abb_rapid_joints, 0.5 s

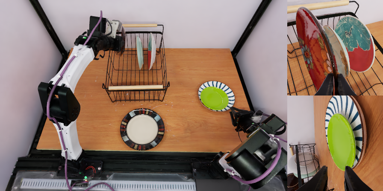R joints -52 73 22 0 -54 44, 262 -417 88, 87 21 -45, -43 -11 -89, 19. L joints -13 115 113 -36 17 -2, 539 127 267, 67 -45 -59, -42 -89 20, 4. Camera -121 2 851, 52 2 -85, 2 -100 -1
T_ROB_R: MoveAbsJ [-51.8,72.6,21.7,0.0,-54.2,44.4], vmax, fine, tool0;
T_ROB_R: g_MoveTo 19.3;
T_ROB_L: MoveAbsJ [-13.1,115.3,113.2,-35.7,16.7,-2.2], vmax, fine, tool0;
T_ROB_L: g_MoveTo 4.1;

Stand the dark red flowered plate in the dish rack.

T_ROB_R: MoveAbsJ [-52.3,73.7,22.1,0.9,-53.8,46.4], vmax, fine, tool0;
T_ROB_R: g_MoveTo 19.6;
T_ROB_L: MoveAbsJ [-13.1,121.6,110.1,-25.5,22.6,-8.8], vmax, fine, tool0;
T_ROB_L: g_MoveTo 0.0;
